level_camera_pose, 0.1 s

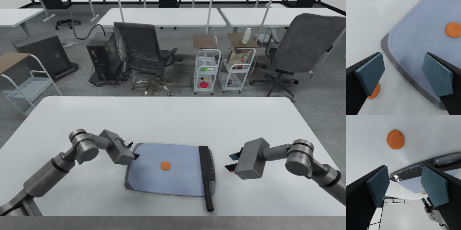R 249 653 335, -44 85 28, -53 0 -85, 48. L -189 665 396, 38 87 33, 64 1 -77, 59. Base. Camera 729, 0 73 69, 100 0 0
R562663334456585528447500415048 L453666349538587533564501423059 B500500500

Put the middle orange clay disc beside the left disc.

R561663333457586529443499418049 L455666348538587532564501423059
